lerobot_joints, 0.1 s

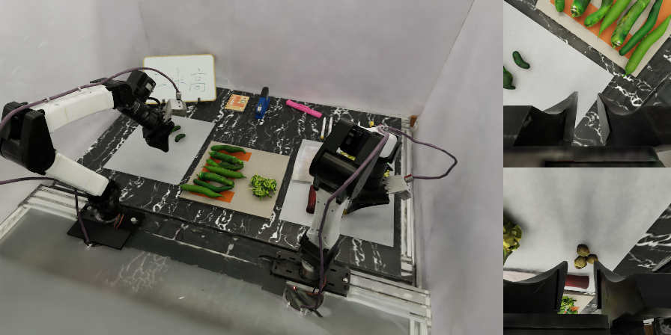R joints -23 89 55 -54 3 51, 228 -381 47, 2 -6 -100, -96 -27 0, 40. L joints -11 65 52 -51 24 39, 227 210 130, 32 -47 -82, -82 -57 0, 28. Camera -427 -285 829, 66 21 -72, 30 -95 -1
{"right_j1.pos": -23.1, "right_j2.pos": 89.3, "right_j3.pos": 55.2, "right_j4.pos": -54.3, "right_j5.pos": 2.7, "right_j6.pos": 51.3, "right_grip.pos": 45, "left_j1.pos": -11.2, "left_j2.pos": 65.3, "left_j3.pos": 51.5, "left_j4.pos": -51.1, "left_j5.pos": 23.6, "left_j6.pos": 38.9, "left_grip.pos": 31}

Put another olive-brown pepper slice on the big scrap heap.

{"right_j1.pos": -23.0, "right_j2.pos": 89.4, "right_j3.pos": 55.0, "right_j4.pos": -54.1, "right_j5.pos": 2.3, "right_j6.pos": 50.6, "right_grip.pos": 46, "left_j1.pos": -11.2, "left_j2.pos": 65.3, "left_j3.pos": 51.5, "left_j4.pos": -51.1, "left_j5.pos": 23.6, "left_j6.pos": 38.9, "left_grip.pos": 32}
